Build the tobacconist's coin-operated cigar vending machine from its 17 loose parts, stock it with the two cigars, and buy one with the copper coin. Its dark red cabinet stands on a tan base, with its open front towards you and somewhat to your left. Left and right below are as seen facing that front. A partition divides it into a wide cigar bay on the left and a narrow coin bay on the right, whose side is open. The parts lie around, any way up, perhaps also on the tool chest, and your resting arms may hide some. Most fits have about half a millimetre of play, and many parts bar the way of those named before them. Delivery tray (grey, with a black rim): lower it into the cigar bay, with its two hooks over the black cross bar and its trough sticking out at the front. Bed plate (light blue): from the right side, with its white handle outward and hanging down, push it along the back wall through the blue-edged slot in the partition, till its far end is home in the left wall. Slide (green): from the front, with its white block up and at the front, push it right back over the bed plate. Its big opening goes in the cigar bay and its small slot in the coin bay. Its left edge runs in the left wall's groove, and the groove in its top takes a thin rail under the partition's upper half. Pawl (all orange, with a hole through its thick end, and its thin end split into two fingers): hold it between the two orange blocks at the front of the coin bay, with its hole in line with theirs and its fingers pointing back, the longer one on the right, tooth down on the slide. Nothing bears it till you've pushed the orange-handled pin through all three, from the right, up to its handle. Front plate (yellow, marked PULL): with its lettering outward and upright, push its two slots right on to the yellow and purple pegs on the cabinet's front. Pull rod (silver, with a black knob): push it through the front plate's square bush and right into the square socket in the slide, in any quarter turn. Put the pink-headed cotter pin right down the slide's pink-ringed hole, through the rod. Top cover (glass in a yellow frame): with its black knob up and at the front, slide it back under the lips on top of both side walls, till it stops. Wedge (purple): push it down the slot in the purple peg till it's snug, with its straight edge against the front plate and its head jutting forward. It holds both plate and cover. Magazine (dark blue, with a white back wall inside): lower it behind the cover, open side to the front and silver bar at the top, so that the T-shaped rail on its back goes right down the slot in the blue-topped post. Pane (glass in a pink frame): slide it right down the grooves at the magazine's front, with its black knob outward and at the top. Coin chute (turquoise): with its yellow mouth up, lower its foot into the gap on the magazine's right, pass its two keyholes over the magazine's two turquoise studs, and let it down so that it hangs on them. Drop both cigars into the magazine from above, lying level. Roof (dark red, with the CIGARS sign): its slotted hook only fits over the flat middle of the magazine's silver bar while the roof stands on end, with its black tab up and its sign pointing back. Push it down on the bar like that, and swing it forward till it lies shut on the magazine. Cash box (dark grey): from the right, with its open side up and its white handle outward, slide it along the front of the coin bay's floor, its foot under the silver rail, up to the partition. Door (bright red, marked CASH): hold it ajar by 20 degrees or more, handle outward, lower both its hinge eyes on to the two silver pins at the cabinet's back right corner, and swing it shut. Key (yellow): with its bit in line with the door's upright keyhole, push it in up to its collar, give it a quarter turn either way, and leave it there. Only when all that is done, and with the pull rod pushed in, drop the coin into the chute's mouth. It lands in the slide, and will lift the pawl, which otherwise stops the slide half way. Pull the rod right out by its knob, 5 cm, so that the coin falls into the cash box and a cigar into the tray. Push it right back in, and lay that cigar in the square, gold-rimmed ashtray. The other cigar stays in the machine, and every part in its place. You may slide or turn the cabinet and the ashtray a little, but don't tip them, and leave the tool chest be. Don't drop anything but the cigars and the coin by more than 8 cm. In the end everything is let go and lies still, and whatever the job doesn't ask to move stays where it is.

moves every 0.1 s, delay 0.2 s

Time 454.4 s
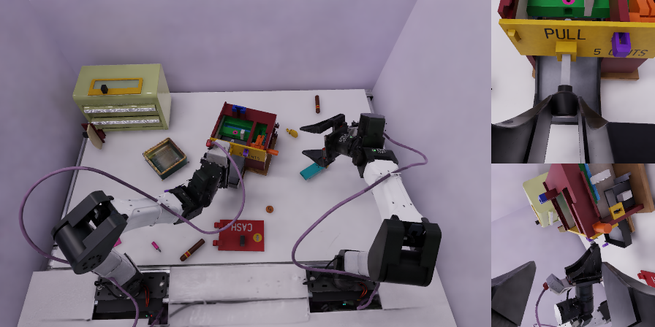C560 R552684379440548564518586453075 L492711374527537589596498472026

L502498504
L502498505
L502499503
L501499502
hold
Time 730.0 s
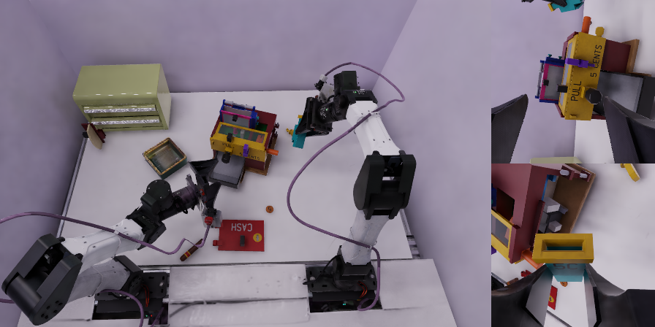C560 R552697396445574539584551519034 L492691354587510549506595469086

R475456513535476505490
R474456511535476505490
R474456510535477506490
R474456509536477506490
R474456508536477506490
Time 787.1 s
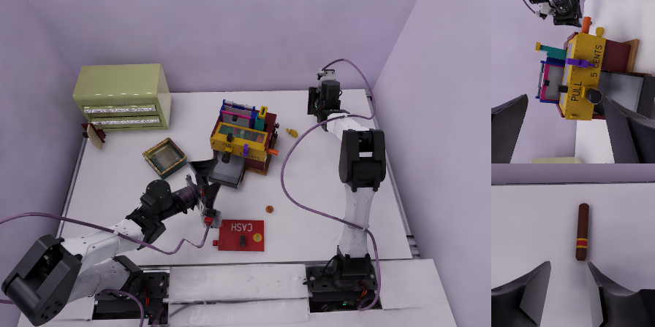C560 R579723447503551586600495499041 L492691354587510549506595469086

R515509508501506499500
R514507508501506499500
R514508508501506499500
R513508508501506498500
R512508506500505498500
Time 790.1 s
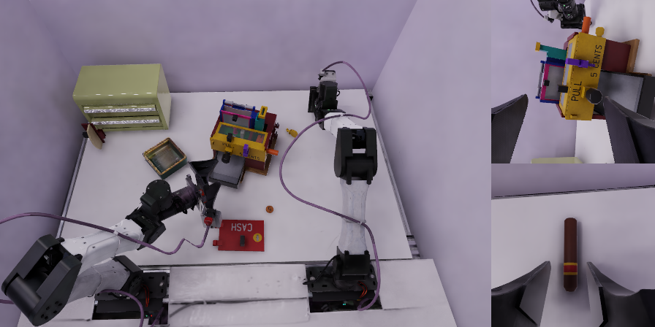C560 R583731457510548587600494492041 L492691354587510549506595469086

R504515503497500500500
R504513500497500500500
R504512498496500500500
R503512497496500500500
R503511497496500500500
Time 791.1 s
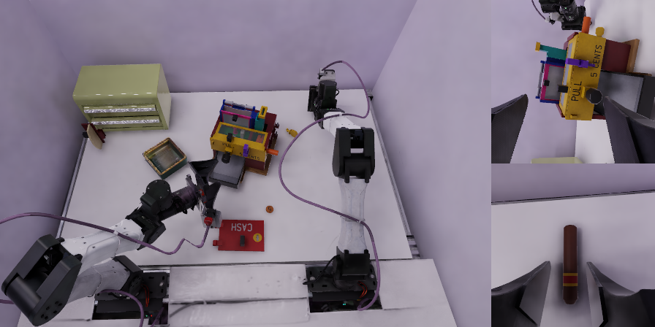C560 R583734459510548587600494492041 L492691354587510549506595469086

hold
R499498501
R499498500
R499498500
R499498501
R499498501
R500498500
R500498501
R500498500
R500498501
R500498501501499500460
R500498501501499500460
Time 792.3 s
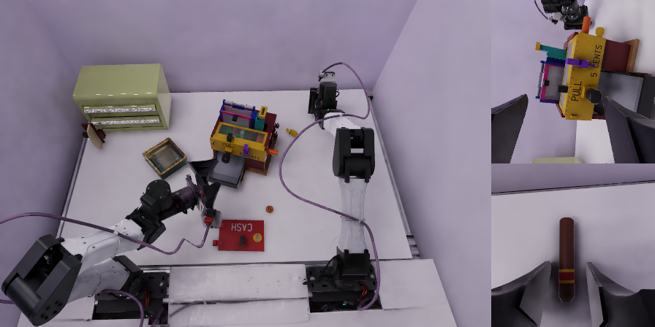C560 R584736458510551586599494492041 L492691354587510549506595469086

R499498501501499500473
R500498500501500500485
R500498500501500500485
R500498500501500499485
hold
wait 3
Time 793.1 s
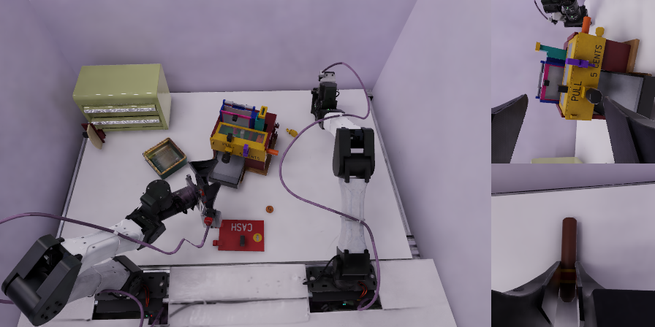C560 R584736459510550586600494492017 L492691354587510549506595469086

hold
R500501498
hold
hold
hold
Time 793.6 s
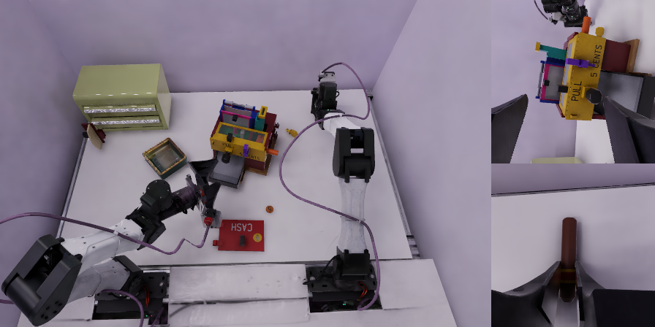C560 R584736459510550586600494492017 L492691354587510549506595469086

hold
R499493498498499500490
R499486496497499500490
R493477494496496500490
R487467492496493499490
R476454489497488499490
R467444488499483499490
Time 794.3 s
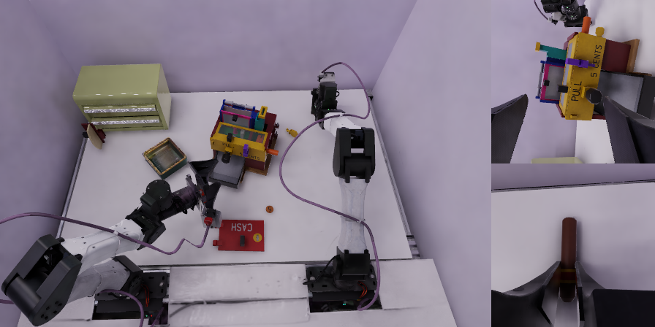C560 R584735457509553584600493494017 L492691354587510549506595469086

R456437484500479499490
R445437479500476498490
R438444474499474498490
R436449472499473498490
R437453470499473498490
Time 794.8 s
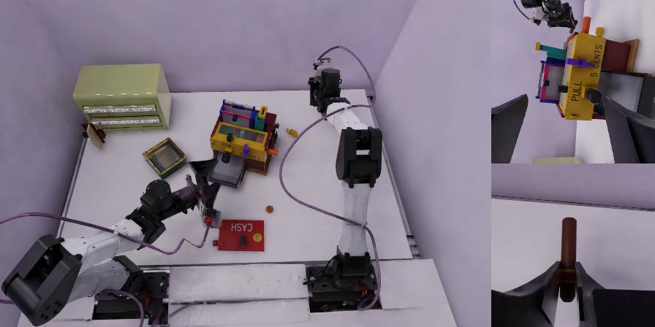C560 R572713453492551586599491514017 L492691354587510549506595469086

R439455469499474497490
R439455467500474497490
R438452466501474498490
R437448466503473498490
R437443466505472499490
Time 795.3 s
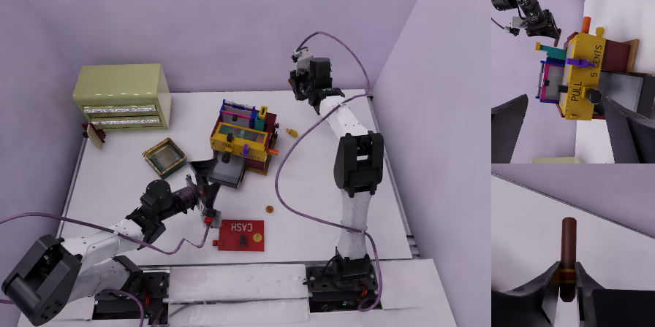C560 R552699445471551581591488540017 L492691354587510549506595469086

R437440465507472499490
R437440463508472499490
R443449463507474499490
R448458464506476499490
R454466466505477499490
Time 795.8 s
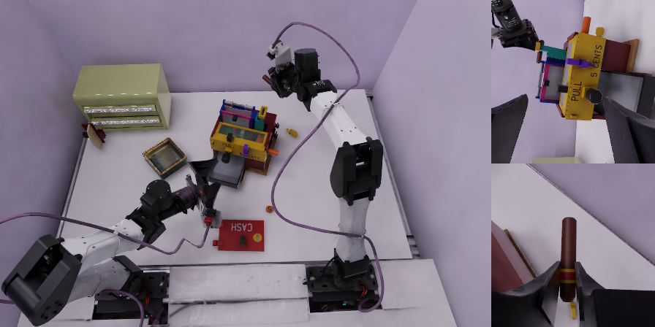C560 R528681433446547570572482567017 L492691354587510549506595469086

R469475475503484499490
R470479473503483499490
R468481469504481499490
R469482468504481499490
R466486465503479499490
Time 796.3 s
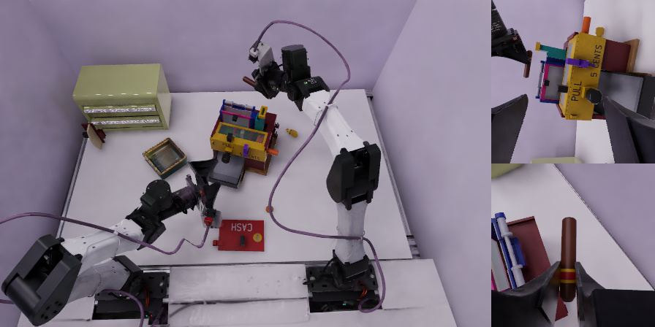C560 R517676425435546561558478579017 L492691354587510549506595469086

R469494464502479498490
R477499471500484498490
R482506473498485497490
R485510475497487497490
R488509478497489498490
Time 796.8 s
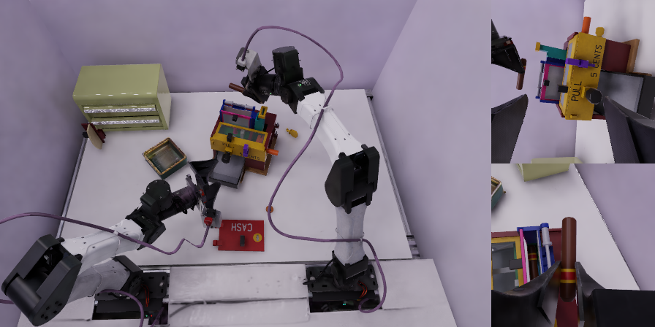C560 R506674417425545548539472588017 L492691354587510549506595469086

R489509481498490499490
R489507483498491499490
R491506485499492500490
R491505487500493501490
R492505488499494501490
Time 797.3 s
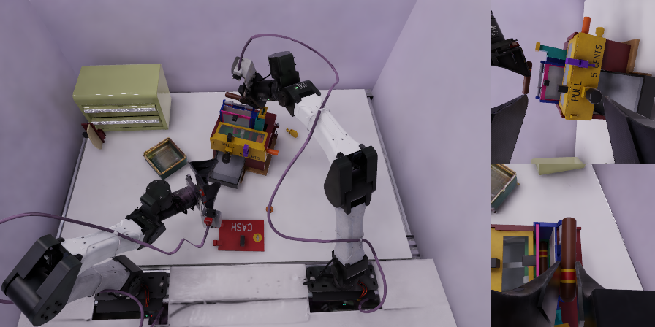C560 R505678413423548542532472591017 L492691354587510549506595469086

R492502490499495501490
R492498491500496502490
R493500491499496502490
R493503490498496501490
R493500491499496501490
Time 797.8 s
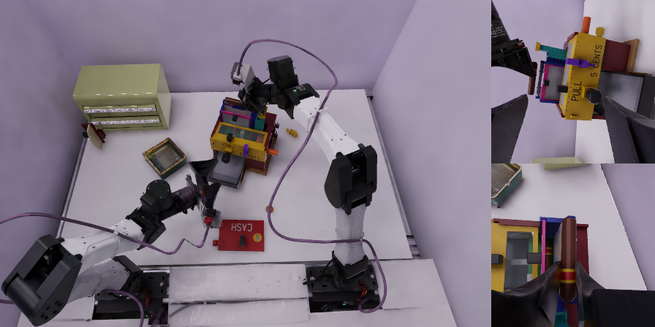C560 R504682412422549539529473592017 L492691354587510549506595469086

R493497492499497502490
R493497492499497502490
R493496492499497502490
R493494492499497502490
R493493492499497502490
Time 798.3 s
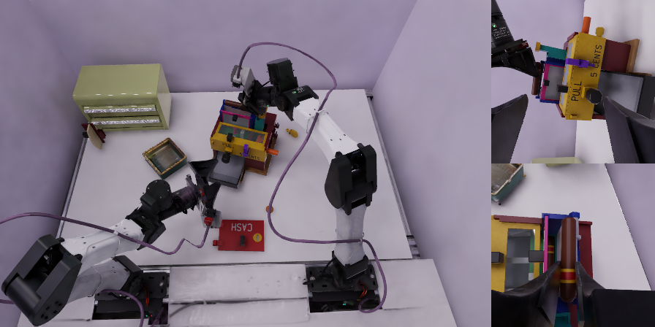C560 R505684411422550538529474592016 L492691354587510549506595469086

R494494493499497502490
R496494494
R498495497
R500497499
hold
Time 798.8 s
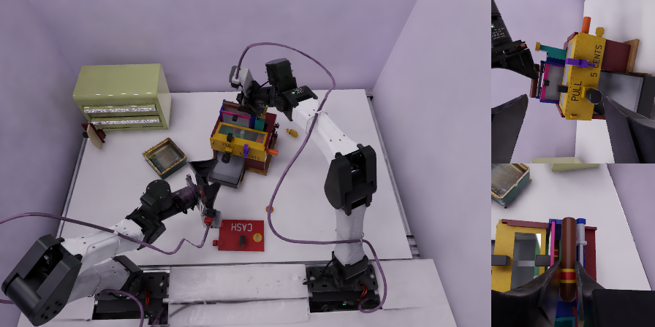C560 R503683410421549536526474593016 L492691354587510549506595469086

hold
hold
R501498501
R501498501
R500498502
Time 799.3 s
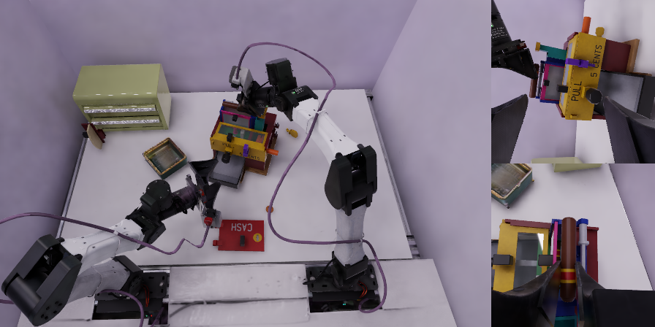C560 R503682409420549535526475593016 L492691354587510549506595469086

hold
hold
hold
R501503500
R501503500
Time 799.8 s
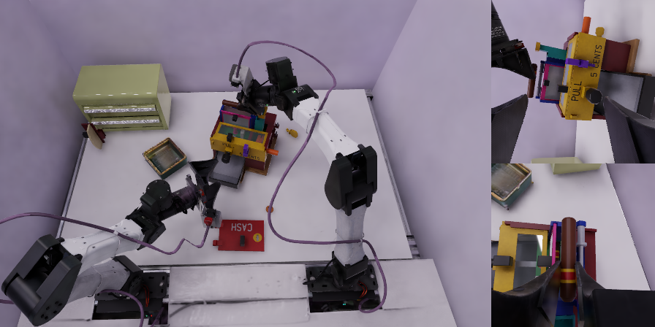C560 R503681409420548536526475593016 L492691354587510549506595469086

R502505501
R504507501
R504509501
R504510501
R503512499
R503513499
R503510499
R503505500
R502501501
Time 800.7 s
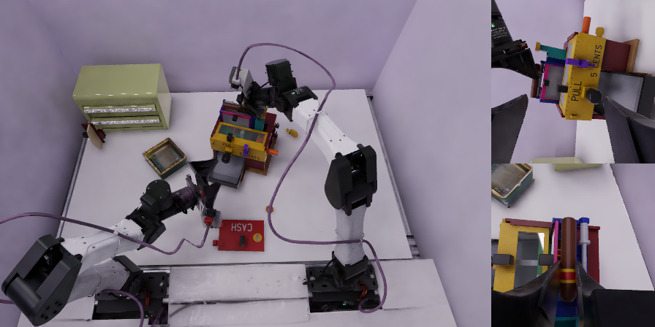C560 R503684409421550535526476594017 L492691354587510549506595469086

R502501501
R502501501
R502501500
R502501500
R502501500
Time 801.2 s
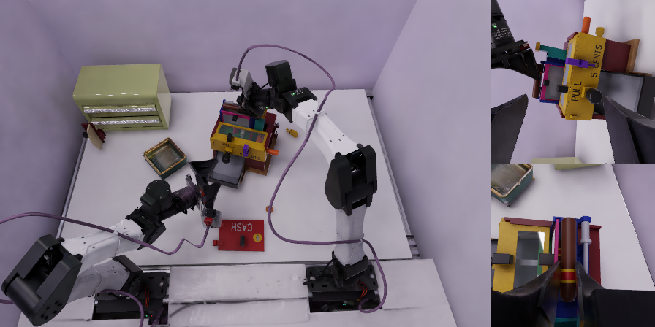C560 R503684409420549535526476593017 L492691354587510549506595469086

R502500501
R502500501
R502500501
hold
hold
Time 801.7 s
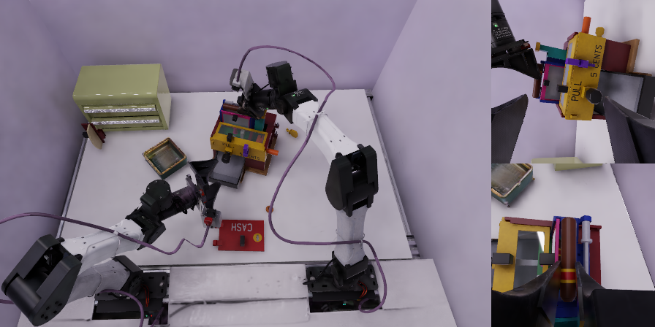C560 R503685409420549535526475593017 L492691354587510549506595469086

hold
hold
R500501500500500500514
R500501500500500500507
R500501500500500500506
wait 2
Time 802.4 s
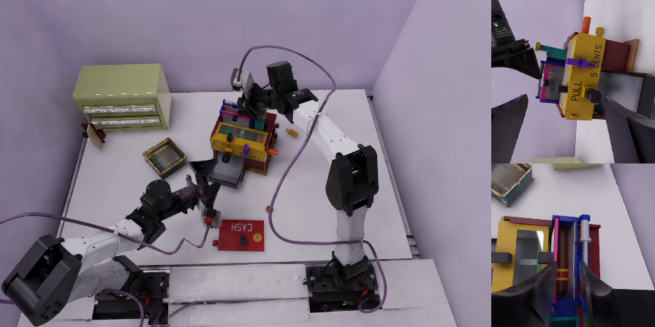C560 R503684409420549535526475593025 L492691354587510549506595469086

hold
hold
hold
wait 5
R501497498499500500500 L489502506495496497460
R501495497498500500500 L478504513490492494460
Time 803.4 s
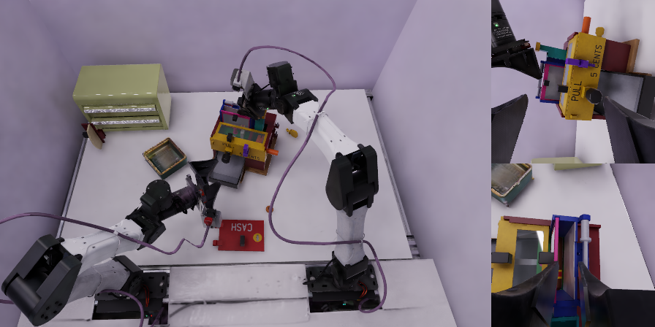C560 R503685409420549535526475593023 L492691354587510549506595469086

R502492495497500499500 L466507518485488491460
R503490494495500498500 L457510521482485489482
R502489495496500499500 L468511513484490490486
R501481498497501501540 L469513511484490490495
R499480500497502502540 L469513511484490490500
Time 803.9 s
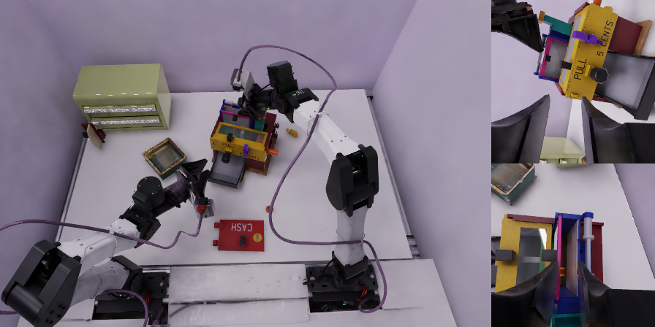C560 R504684408420550534526477594023 L482691361580509559517591463033

R499480501497502502540 L470512510486491491500
R501477501495505505527 L466511512485489491500
R504481500492507506522 L465512511485489490500
R506489499490507506511 L469512510486490491500
R509485497489509507500 L467511511486489490500
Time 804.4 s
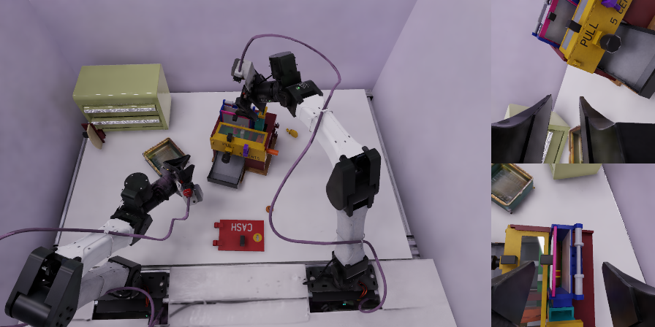C560 R504676408420547536529478593086 L468694368570511571534582454031

R512480496488510509500 L466511511485489489500
R510479494489509509500 L469509511487490490500
R514480493487511510500 L467508512487489489500
R516484492485512511500 L467506514487489488500
R513491492485510510500 L470505513488490489500
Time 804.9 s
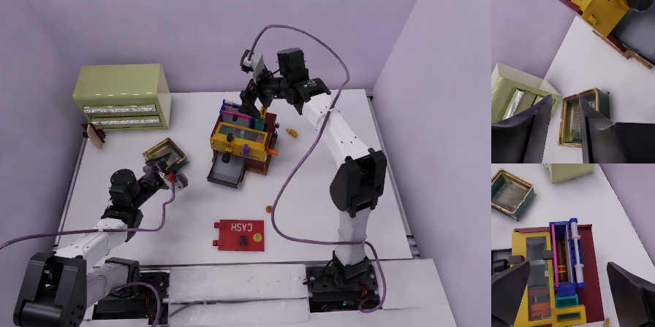C560 R508670408420544540540490591087 L454697372558515580549572451031

R515494493484511510500 L467506514488489488500
R515494494484512511500 L466507513487488488500
R513496494485511510500 L469507512489490488500
R515495494485511511500 L466508512488488488500
R515493494485512511500 L465509512488488487500
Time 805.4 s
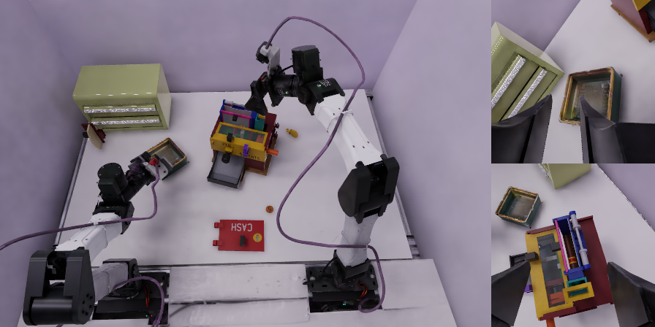C560 R515667405421542544552509585087 L439699378545519587565560453031

R513495495487510510500 L469507510489489488500
R514497495486511511500 L465507511489488487500
R514498494485512511500 L464508510489488487500
R512500495486511510500 L467508510490489488500
R512500495485511511500 L464509510489488487500
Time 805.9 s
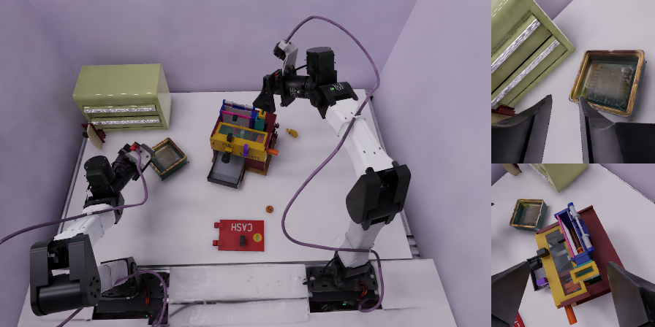C560 R521664403422540548560524576087 L427702382533524591577548459031

R512501495485511511500 L464509509489487486500
R510503495486510510500 L466508508490488487500
R511505495485511511500 L463509508490487486500
R511505494485511511500 L462511508489486486500
R509505495486510510500 L465510507490487487500
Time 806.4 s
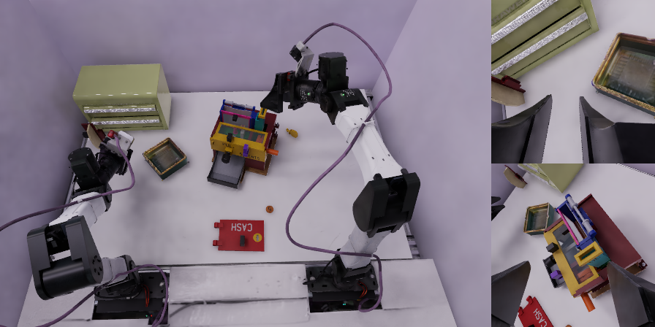C560 R527664399425539553566544561087 L411705386520532593589533469031

R510505495485511511500 L462511507490485486500
R510506495485511512500 L460512507490484486500
R509508495486510510500 L463512506491485487500
R510509495485511511500 L459512507490484486500
R510508495484512512500 L459513506490483486500
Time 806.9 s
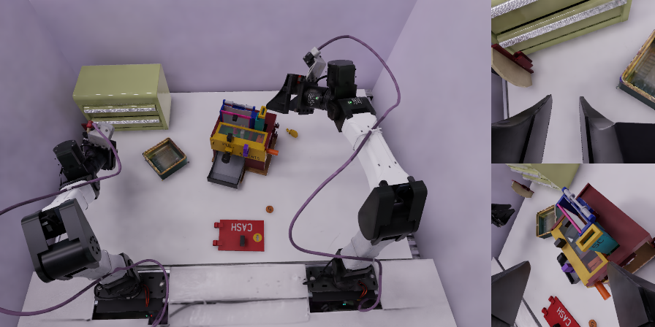C560 R532667396427540556566560544087 L397708390509539591597518483031

R508508496486510510500 L464510506491485487500
R509508495485511511500 L462508508494485489500
R510509495485511512500 L462506510495486490500
R508510495486510510500 L466502511497488492500
R510511495484511512500 L472509514497490493500
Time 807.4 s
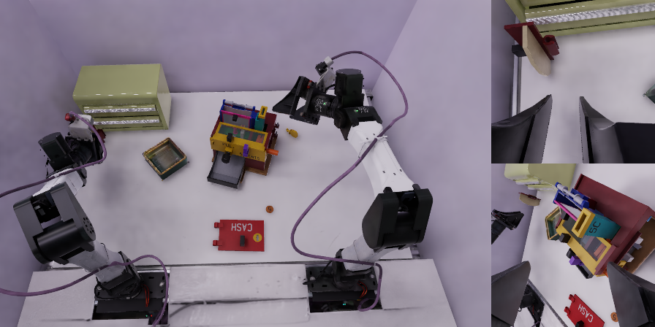C560 R536669392429540558563573526087 L384711393499546589600506498031

R511511495483512513500 L481517516496493493500
R513514492481514514500 L488517512496495494500
R514515490479515515500 L492512508497496496500
R513514490480515516500 L496503502499497497500
R513514491480516516500 L497497502
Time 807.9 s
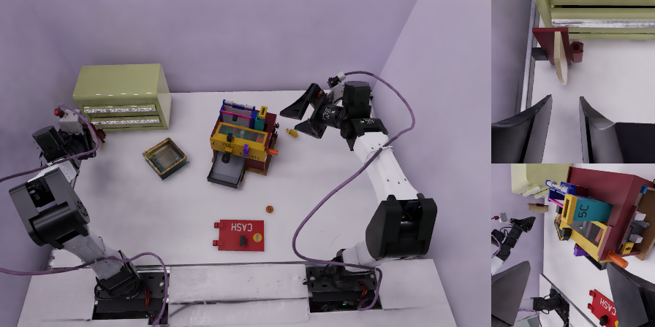C560 R541673388433542561554584502087 L377716398495550586600500506031

R513516491479516516500 L498497502
R513516492479516516500 L498497502
R513516492480515516500 L498497502
R512515493481514515500 L498497502
R509512495484512513500 L498499501
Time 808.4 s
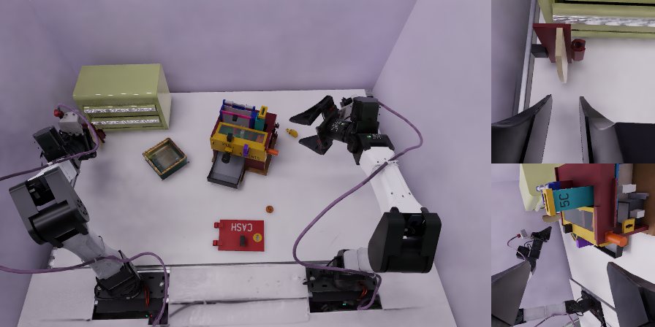C560 R547678382437545563537589474087 L376715398494550586600499507031

R507510497488509510500
R505510498490507507500 L500503499
R505510499492506506500 L500503498
R505510499492505505500 L500503499
R505511498493505504500 L500503499
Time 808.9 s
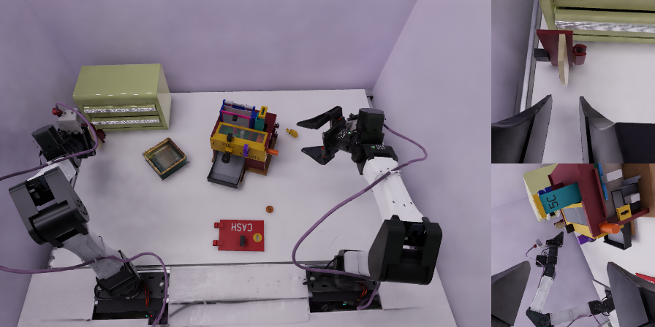C560 R550681380439546565524589460087 L376714399494549587600499507031

R505511499493504504500 L499503499
R503510500494503503500 L499502499
R502508502495502502500
R500506502496502502500
R500506502496501502500
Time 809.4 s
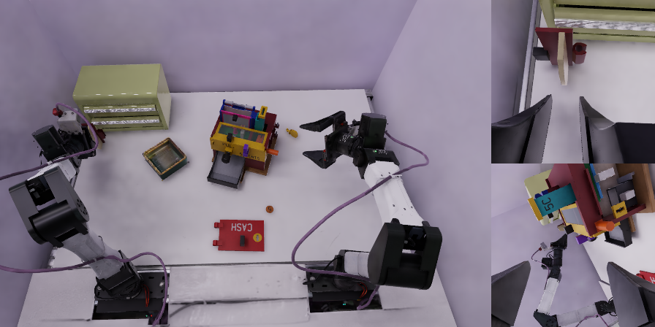C560 R552682378440546565519587456087 L376715399494550586600499507031

R500506502496501501500
R500507503497501501500
R500506503497501501500
R500506503497501501500
R500506502
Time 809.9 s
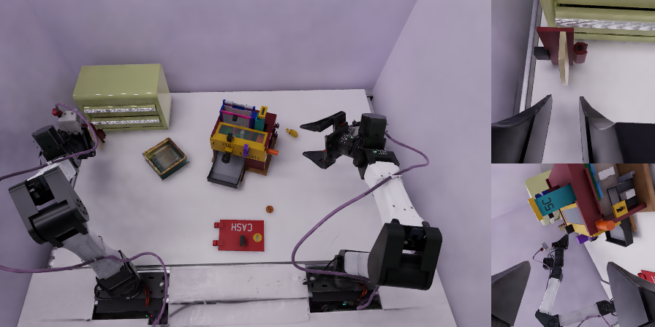C560 R552682378440546565518587455087 L376715399494550586600499508031

R500505502
R500503501
hold
hold
hold
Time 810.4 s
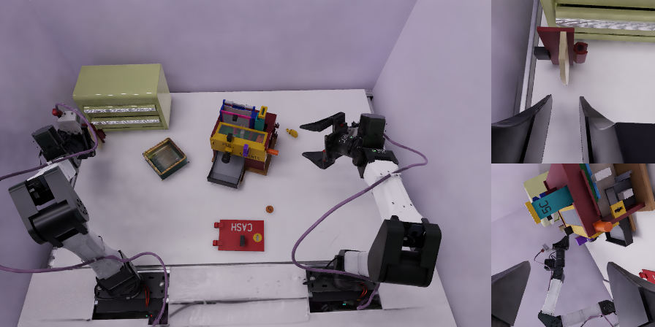C560 R552684379440547564517586453087 L376715399494550586600499508031

L499506505
L498511510500501501500
L496516515
L495513519
L495503519504501503500
L497496520505501504500
L498493519505501504500
L499494519505501503500
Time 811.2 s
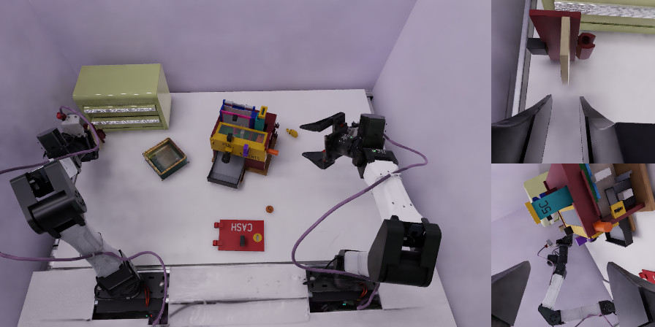C560 R552684379440547564517586452087 L375724401495554584600496508031

L499496518504501503500
L501498517504501503500
L502497517503501503500
L503495516504501503500
L503493515504501502500
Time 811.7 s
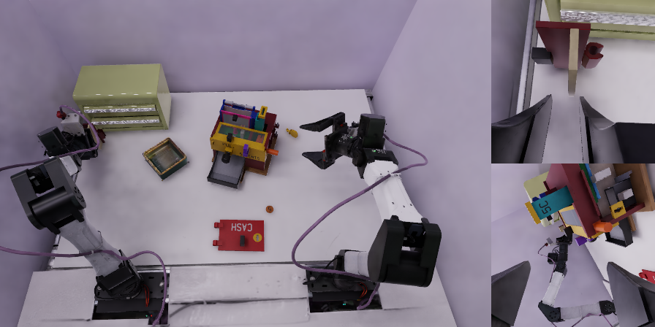C560 R552684379440547564517586452087 L373725404494553585600497508031

L503492513504501502500
L503492511503501502500
L504492511503501502500
L504492510503501502500
L504493510503501502500
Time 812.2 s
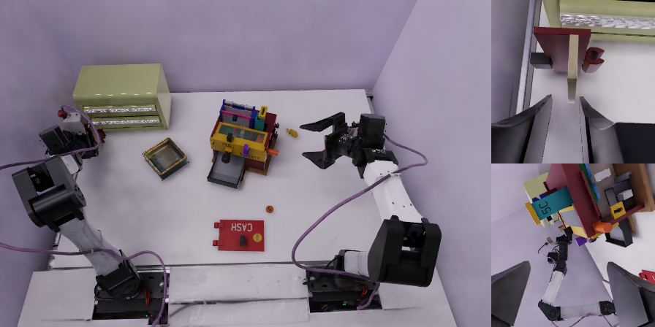C560 R552684379440548565517586452087 L373725405494552585600498508031

L504494509503501502500
L502495506
L500497503
L498499500
hold
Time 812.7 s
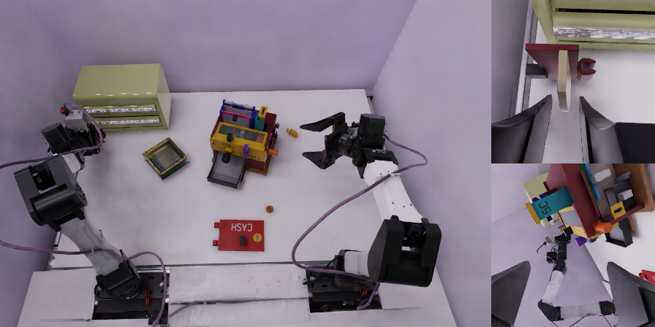C560 R552684379440548565517586452087 L374724407494550587600500507031

hold
hold
hold
L500501499499500499469
L500501499499500499469
L500501499499500499480
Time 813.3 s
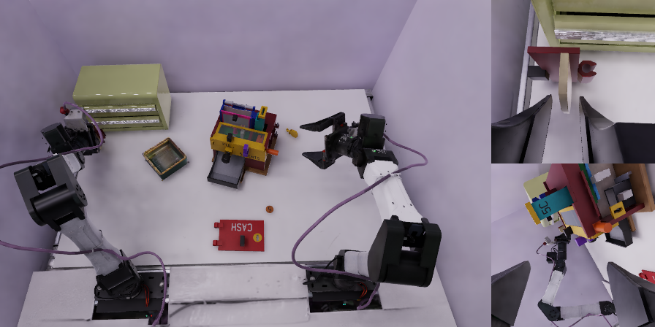C560 R552684379440548565517586452087 L374723408494549587600500507020

L501501499499500499495
L501501499499501500495
L501501499499501500495
hold
hold
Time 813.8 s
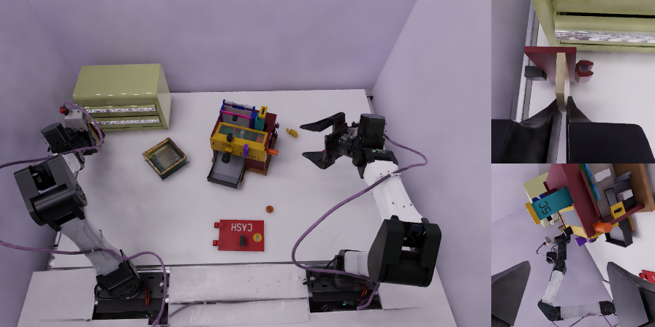C560 R552684379440548565517586452087 L374723408494550587600500507005

L502501500
hold
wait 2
R494495497503495496460 L501498498499500499495
R489490495506491493460 L502496497
R483484492511486489470 L502490497
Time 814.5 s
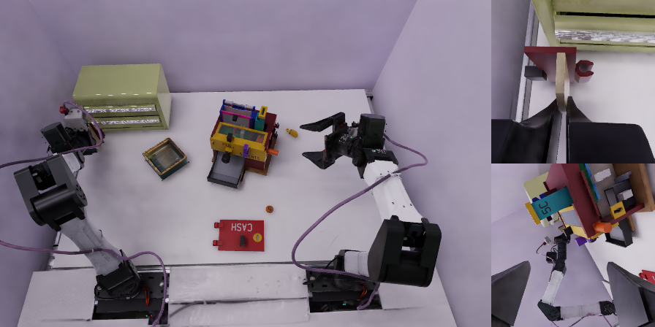C560 R552684379440548565517586452077 L374723408494550586600499507005

R479476491514483487500 L503484497499501499495
R478469492518481486500 L505473499502503501495
R478466492519481486500 L507462500506505503495
R478466491519481486500 L515456497510507504495
R477466490519481486500 L520450494513510506495
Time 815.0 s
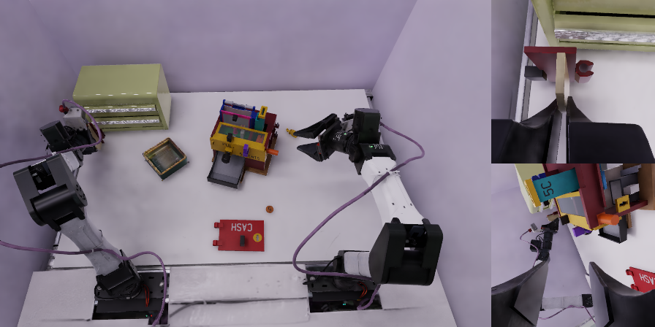C560 R545679376435547560535588469047 L374723407496553585600498507005

R477467490519481486500 L527450490515512507495
R477469490519481486500 L530454489516513507495
R478471490519482486500 L534456490517514508495
R478473490519482486500 L538458492518515508495
R479473490519482486500 L542457493519516509495
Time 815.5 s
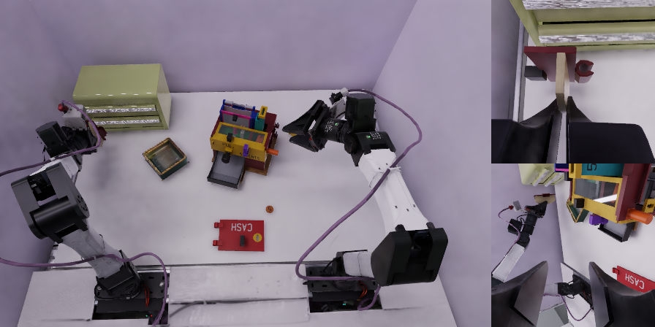C560 R536667373429544555551586498047 L382712403503545589600500497005

R479472490519482486500 L544455494521516509495
R479473490520482487500 L545454494521517509495
R479474489520482487500 L546454493522517509495
R486482491515487490500 L534460496518513508495
R487482492514488490500 L535462494518513508495
